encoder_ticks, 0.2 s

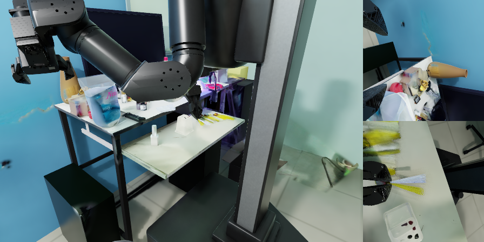R joints -15 -37 49 -97 35 -29 89, 186 -121 -58, -40 15 -90, 37 93 0, 5. L joints 12 16 46 -131 -17 56 -80, 375 452 202, 75 -31 -58, -37 -93 2, 92. Camera -371 691 356, 58 -71 -40, -77 -63 0
1873,1626,2604,949,2450,1721,3056,5,2184,2230,2574,558,1854,2680,1132,92

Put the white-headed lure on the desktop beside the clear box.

1903,1552,2582,827,2405,1847,3041,0,2184,2230,2574,558,1854,2680,1132,92
